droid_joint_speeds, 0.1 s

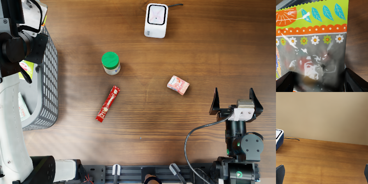R joints -4 0 0 0 0 -9, 244 -272 200, 100 -8 1, -8 -98 17, 101. L joints 1 90 121 -87 -17 23, 332 308 384, 54 28 -79, -18 -88 -44, 58. Camera 30 29 904, 30 0 -95, -2 -100 -1

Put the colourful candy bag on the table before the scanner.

[0.00, 0.00, 0.00, 0.00, 0.00, 0.00, 0.00, -0.63, -0.03, -0.02, -0.12, -0.27, -0.25, 0.48]
